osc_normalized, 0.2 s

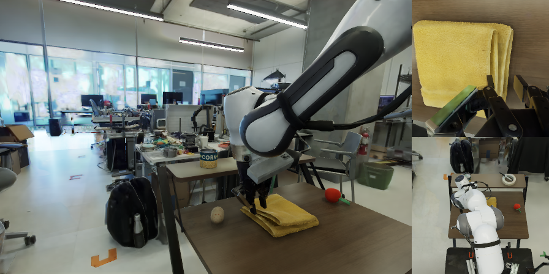R 703 145 54, 2 -28 -96, -5 96 -28, 35. Camera 265 518 357, 90 -40 -17, -41 -91 3

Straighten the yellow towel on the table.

[-0.003, -0.016, -0.053, -0.001, 0.007, 0.002, 0.21]
